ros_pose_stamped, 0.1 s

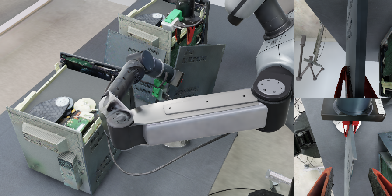R 315 2 398, -7 15 -99, 95 -29 -12, 41. L 310 27 249, -29 -68 -68, 95 -29 -11, 4. Camera -18 904 1015, 34 -65 -68, -89 -46 0
right_pose: {position: {x: 0.3154, y: 0.0025, z: 0.3976}, orientation: {x: -0.803, y: -0.590, z: -0.014, w: 0.082}}
right_gripper: {position: 0.0411}
left_pose: {position: {x: 0.3104, y: 0.0271, z: 0.2490}, orientation: {x: 0.722, y: 0.563, z: -0.351, w: 0.194}}
left_gripper: {position: 0.0040}

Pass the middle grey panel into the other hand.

right_pose: {position: {x: 0.3173, y: -0.0111, z: 0.4046}, orientation: {x: -0.800, y: -0.594, z: -0.019, w: 0.086}}
right_gripper: {position: 0.0425}
left_pose: {position: {x: 0.3098, y: 0.0260, z: 0.2447}, orientation: {x: 0.714, y: 0.561, z: -0.363, w: 0.207}}
left_gripper: {position: 0.0000}
